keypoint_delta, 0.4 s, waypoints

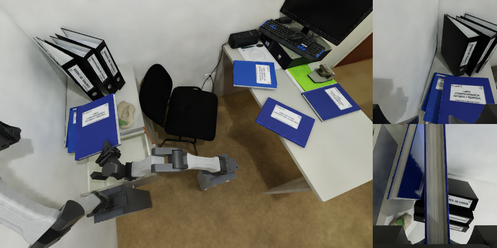R -407 802 267, -69 11 72, -20 -98 -4, 27. L -592 501 198, -41 47 78, 88 -1 47, 46. Camera 906, 0 91 42, 100 0 0

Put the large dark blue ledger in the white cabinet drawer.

R536405501475462483494513491 L500500500496500498504500502
